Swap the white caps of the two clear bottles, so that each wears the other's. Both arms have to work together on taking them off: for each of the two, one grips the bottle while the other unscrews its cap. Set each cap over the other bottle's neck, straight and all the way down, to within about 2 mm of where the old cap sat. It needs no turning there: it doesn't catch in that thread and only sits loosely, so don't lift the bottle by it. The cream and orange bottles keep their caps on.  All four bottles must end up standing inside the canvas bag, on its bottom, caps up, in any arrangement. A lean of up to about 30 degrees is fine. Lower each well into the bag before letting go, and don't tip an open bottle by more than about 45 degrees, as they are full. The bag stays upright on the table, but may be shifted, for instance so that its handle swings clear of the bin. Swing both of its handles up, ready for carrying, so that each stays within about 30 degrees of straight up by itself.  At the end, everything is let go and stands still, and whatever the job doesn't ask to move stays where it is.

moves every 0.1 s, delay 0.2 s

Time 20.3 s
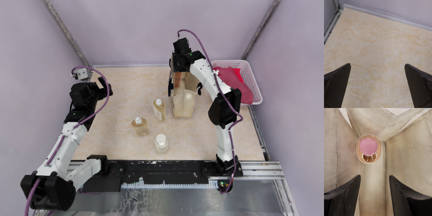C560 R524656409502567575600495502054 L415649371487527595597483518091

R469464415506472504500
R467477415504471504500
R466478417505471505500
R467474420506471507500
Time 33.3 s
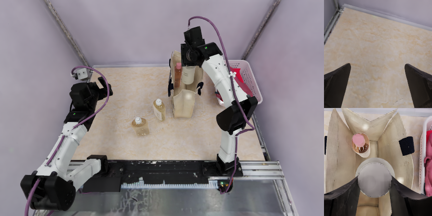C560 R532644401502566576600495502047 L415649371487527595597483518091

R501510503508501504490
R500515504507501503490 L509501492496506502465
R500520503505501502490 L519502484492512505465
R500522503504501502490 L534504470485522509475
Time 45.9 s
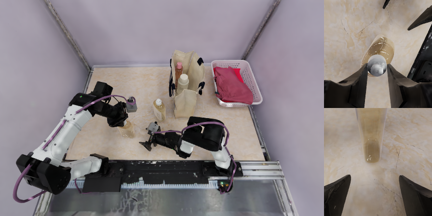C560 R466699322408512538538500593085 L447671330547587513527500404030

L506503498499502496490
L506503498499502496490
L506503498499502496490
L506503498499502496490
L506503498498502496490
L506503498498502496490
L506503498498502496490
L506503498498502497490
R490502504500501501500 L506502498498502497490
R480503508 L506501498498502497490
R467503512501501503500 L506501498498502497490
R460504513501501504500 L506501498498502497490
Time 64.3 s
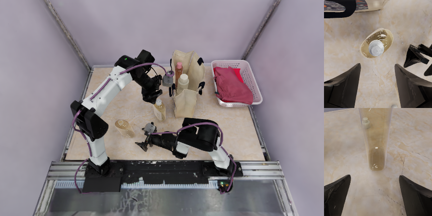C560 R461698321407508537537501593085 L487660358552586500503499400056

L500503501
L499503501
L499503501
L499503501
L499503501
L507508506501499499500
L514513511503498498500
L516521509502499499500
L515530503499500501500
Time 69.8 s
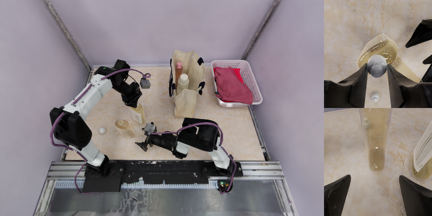C560 R461698321407508537537501593085 L460672357546588507534490407030

R558498531499515497500 L504493514509500497490
R544490551501518501500 L505495516509500497490
R525488564503520504500 L505498517510500497490
R506490558504516505500 L505501515509500498490
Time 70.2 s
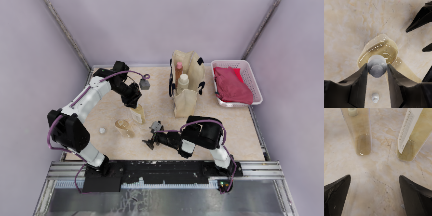C560 R472702327412514545545501589085 L460672356547588509534491406030

R497493547504512505500 L504504514508500498490
R498499526502507502500 L504504515507500499490
R501500512501504501500 L504504515507500499490
R502498505 L503503515507501499490
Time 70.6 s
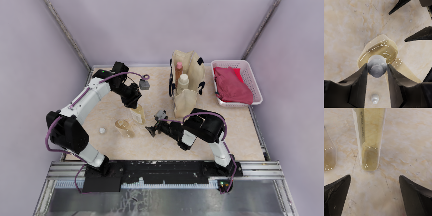C560 R475699345419509558558501581085 L460672356548587511535492406030

R502498504 L503503515507501499490
R502498503 L502503515506501500490
R502498503 L503503515506501500490
R502498503 L502503514506501500490
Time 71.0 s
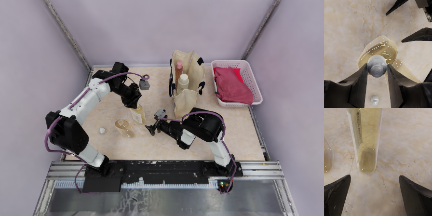C560 R475700346420508559559501581085 L460672356549587511535492407030

R501498502 L502503515506501500490
R501498502 L502503514506500500490
L502503514506500500490
L502503514506500500490
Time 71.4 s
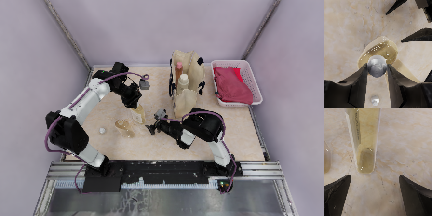C560 R476699346420508560560500580085 L460672356549586511535492406030

L501503514506500501490
L501503514506501501490
L501503514506501501490
L501503514506501501490
L501503514506501501490
R497500492500501499493 L501503511506500500490
R495501485499502499493 L501502507506501498490
R486503486500500499494 L499502503506500498490
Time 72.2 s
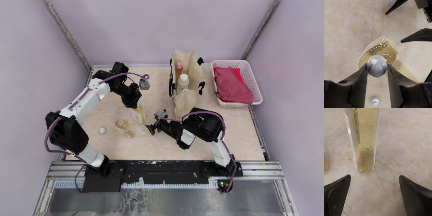C560 R476699346421508561561500579085 L460672356549586511535493407030

R478505488500498499500 L499502500505500498490
R472506504 L499502497504501498490
R467511516500500499500 L498502495503501498490
R466514522500500499500 L499502497
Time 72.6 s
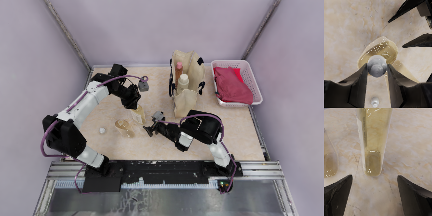C560 R471698344420506560560500580079 L460672355550585514535495406030

R466516523499500498500 L499502499
R475516519499500498500
R481513514
R491514506498499497500
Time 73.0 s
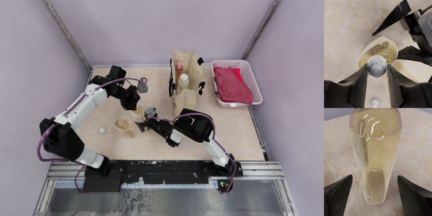C560 R458697352421499561561501579079 L460672354551584516535497406030

R496515502498499496500
R500515500498499496500
R500514499498499496500
R500511499498499496500
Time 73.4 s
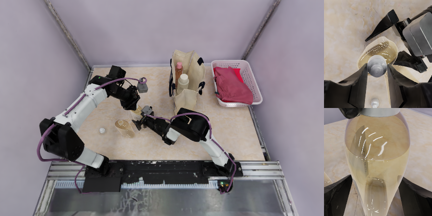C560 R455698353421499561561501579079 L460672354552584516534497406030

R500510499498499496500
R500510499498499496500
R500508500499499497500
R500505500
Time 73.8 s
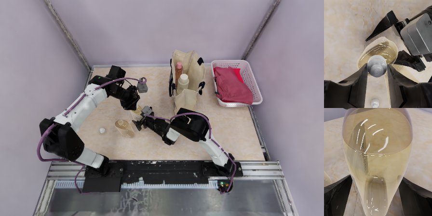C560 R455699353421500561561501579079 L460672354552584516534497406030

R500503500
hold
R499499499
R499498499
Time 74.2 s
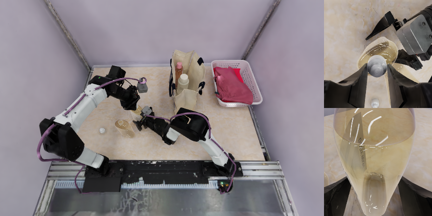C560 R456701354421503561561500579079 L460672354552584516534497406030

R499498499
hold
hold
R500499500500500501460
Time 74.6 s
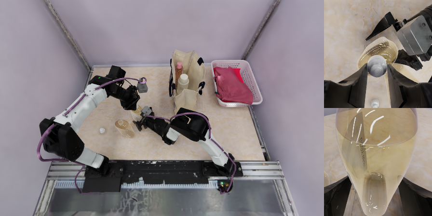C560 R456701353420503561561500580079 L460672354552584516534497406030

R500499500500500501460
R500499500500500501460
R500499499500500501460
R500499499500500501460
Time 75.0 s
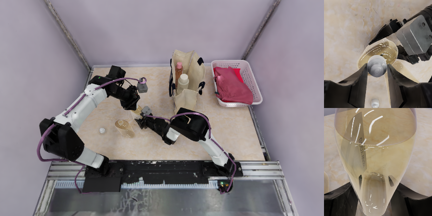C560 R456701354421503561561500580047 L460672354552584516534497406030

R500499500500500501460
R500500500
R500502500
hold
hold
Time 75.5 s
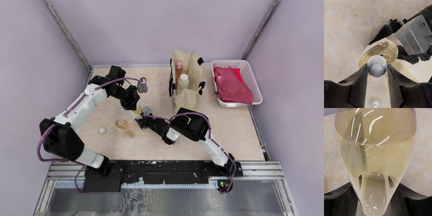C560 R456701354421503561561500580047 L460672354552584516534497406030

hold
hold
hold
hold
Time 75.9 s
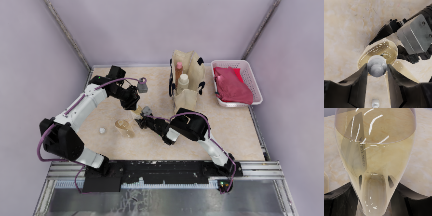C560 R456701354421502561561500580047 L460672354552584516533497406030

L497500507500485501490
L494499515500470500490
L493499514500458500490
L491499513499450501490
R501502501 L490499510499446502490
L488500509499444502490
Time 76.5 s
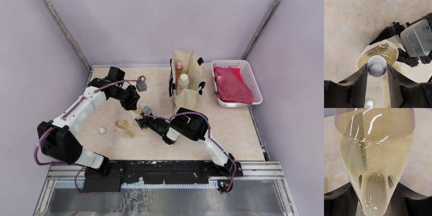C560 R456701354420502560560500580047 L460672354551583524548496412030

R501502501 L487500507499443501490
L486501505499442501490
L485501503499442501490
L485502501499443501490
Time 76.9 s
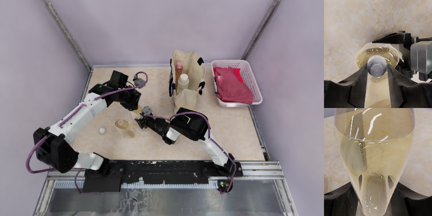C560 R456701354420502560560501580047 L459672355534584543581497442030

R501502501 L484502499499444501490
L484502497499445501490
R501502501 L485501496499449502490
R501501501 L487501495498452504490
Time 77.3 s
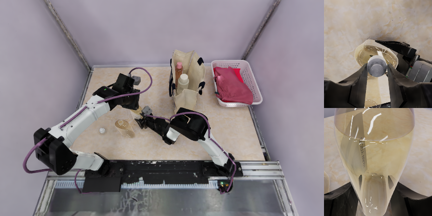C560 R456701354420502560560500580047 L458671355516584553597496478030

R501501501 L488500494498458505490
L489500493498462505490
L489497493498468505490
L490495492497472505490
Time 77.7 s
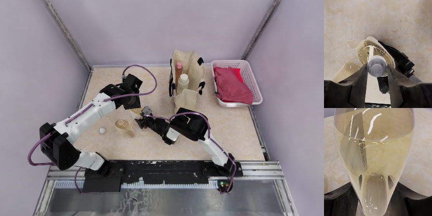C560 R456701354420502560560500580047 L457671355494584554599496516030

L491491492497476505490
L491486492498480505490
L493481494499484504490
L494475496501488504490
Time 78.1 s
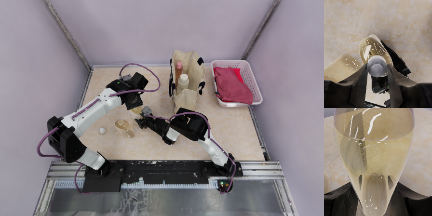C560 R456701354420502560560500580047 L457671354481585549592498538030

L497470501504492502490
L500466504506494501490
L500467504508496500490
L500467504508498500490
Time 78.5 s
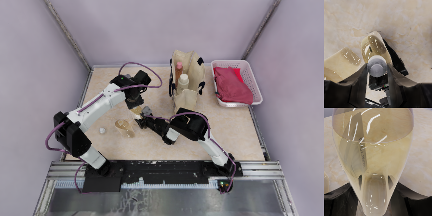C560 R456701354420502560560500580047 L457670354475587543588502547030

R499502497 L498469502508499501490
R499501497 L497472501508499501490
R499501497 L496477500507499501490
R499501497 L495478501507499501490
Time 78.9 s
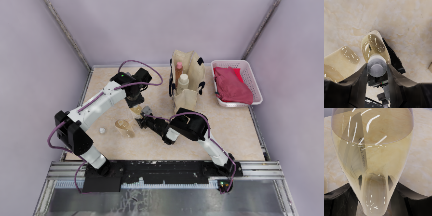C560 R456701354421502562562500579047 L457667354475587543587501549030

R499501496 L495479502507499501490
R499501497 L495482503506498501490
R500501498 L496490503504498502490
R500501498 L497498502
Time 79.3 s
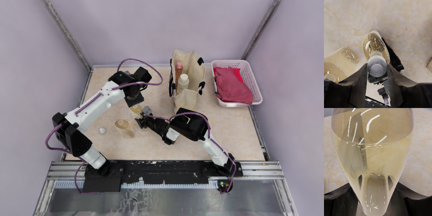C560 R456701354421502562562500579047 L457663354475585546588499548030

R500501498 L499503501
R499501497 L500504501
R500501498 L501504500
R500501498 L502504500
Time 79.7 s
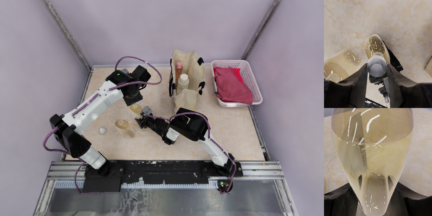C560 R456701354421502562562500579047 L456660355474583548587499549030

L501504500
L501504500
L501504500
L501504500
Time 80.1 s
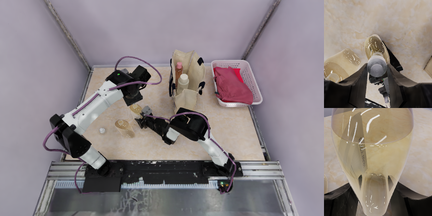C560 R456701354421502561561500579047 L456660355473583549587499550030

L501504500
L501504500
L501503500
L501502500
hold
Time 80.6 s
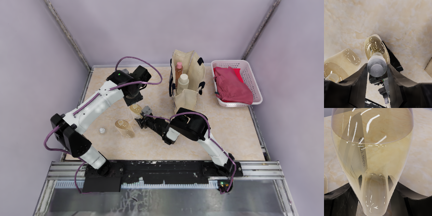C560 R456701354421502561561500579047 L456661355473583548587499550030

hold
L497499491499501498490
L493497481499501497490
R501501500500501499521 L494493471499503489490
R501501500500501499521 L499484466501505480490
R501501500500501499520 L495480459502505470490
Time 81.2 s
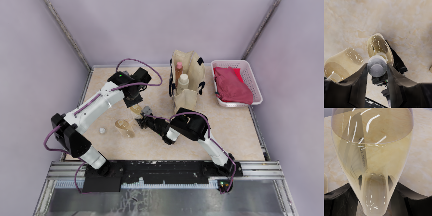C560 R456701354421502561561500579047 L455663352472584546587502549030

R497492503 L491482456501505464490
R503480498503501505519 L478488458503501465490
R511475493503502507519 L471490463505498467490
R525474481502501505514 L476495475507496475490
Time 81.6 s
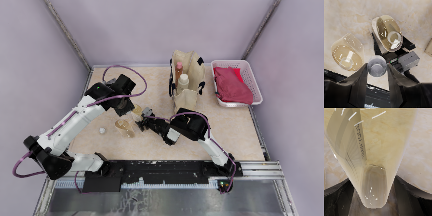C560 R457705353421508560561499580069 L450660339493588547585481549030

R533468474503501505500 L482498485507496482490
R534462467503499506500 L496503494504501489490
R531462464503497506500 L503506498502503493490
R523468457502493505500 L506504501501504495490
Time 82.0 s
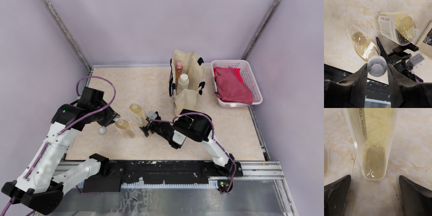C560 R467708346421514559560499580085 L438660330507585553573460556030

R516473451501489504500 L507500502502504496490
R496475454502486505500 L506496504502504497490
R481477458502484507500 L505495504503503497490
R462479472503485509500 L504496504503503497490
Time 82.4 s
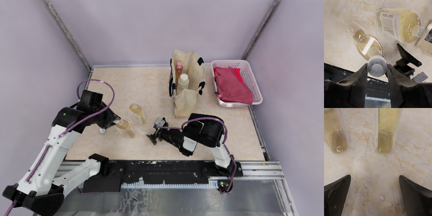C560 R477704329417519552553499585085 L438663329509586551572459556030

R452481481503487510500 L504495504503503497490
R453481492504491510500 L504496503502502498490
R462486495503493508500 L503497501
R479491497502496505500 L502498500
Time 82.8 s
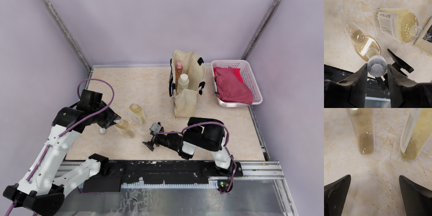C560 R468701323410514542542500591085 L439662330511585552572458554030

R487492498501497504500 L501498500
R491492498501498504500
R491492498501498504500
R492493499501498504500
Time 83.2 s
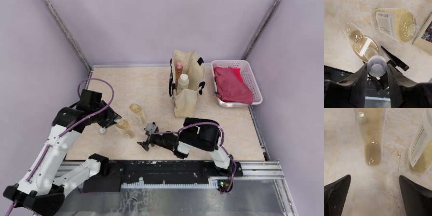C560 R463700322409511539539500592085 L440662330512585552572457554030

R492492499501498504500
R492492499501499504500
R494491499501499504500
R496493500501500503500
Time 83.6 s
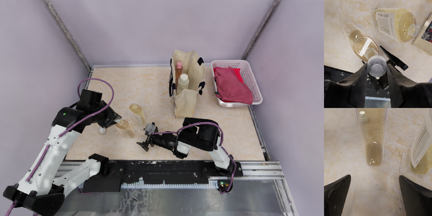C560 R462700322408511538538500592085 L440662330512585552572457554030

R499495500
R500497501
hold
hold
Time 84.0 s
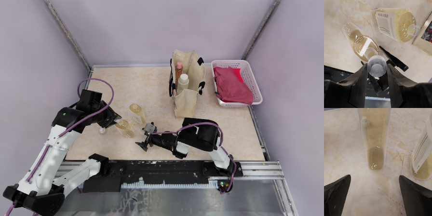C560 R461699322408508538538500593085 L440662330512584552572457554030

hold
hold
R492504504500500499494
R484508507500500499494
R471510512500500499495
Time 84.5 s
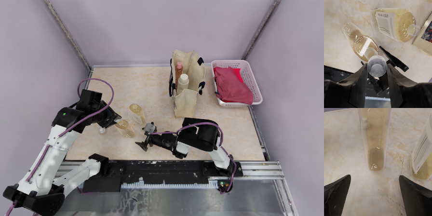C560 R461698322408507538538500593084 L440662330512584552572457554030

R465513514500500499500
R462513515500500499500
R462512515500500499500
R471511511500500498500
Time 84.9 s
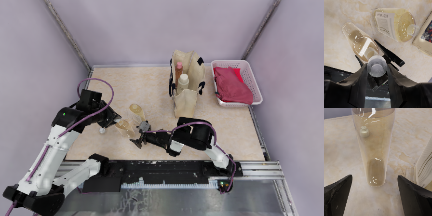C560 R451698326407503538538500593080 L440662330512584552572456553030

R479510508499500498500
R490511504499500497500
R496512501499500496500
R500512500499500496500
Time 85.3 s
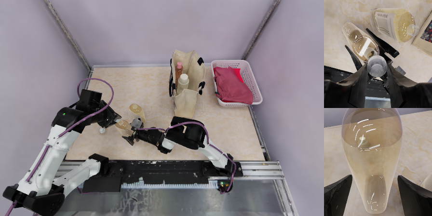C560 R441698330407499538538500593080 L440662330512584552572456553030

R501511500499500496500
R501510499499500496500
R501509500499500496500
R501508500499500496500
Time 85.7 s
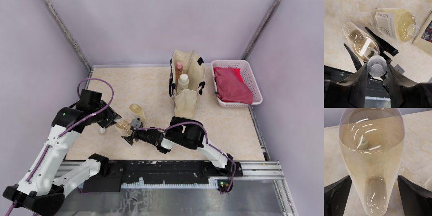C560 R440698330407499538538500593080 L440662330512584552572456553030

R500506500499500497500
R500504500
hold
hold
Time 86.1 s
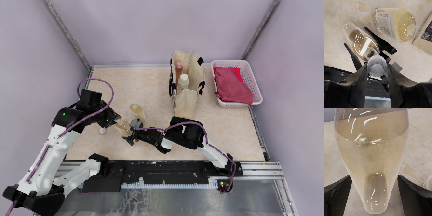C560 R441701330407503538538500593080 L440662330512584552572457553030

R499498500
R500498500
R500498500
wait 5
R500498500500500501460
R500499500500500501460
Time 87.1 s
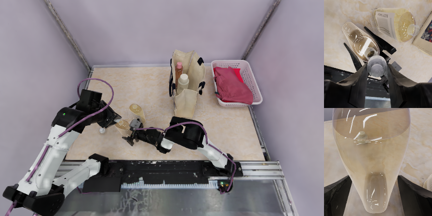C560 R441701330407503538538500593080 L440662330512584552572456553030

R500498500500500501460
R500499500500500500460
R500499500500500500460
R500499500500500500460
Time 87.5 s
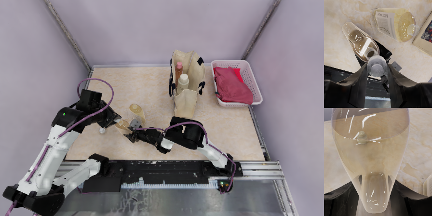C560 R441701330407503538538500593047 L440662330512584552572456553030

R500500500
R500502500
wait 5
L501499501505505502490
L503498502510509504490
L503499502509509503490
L501502503507506504490
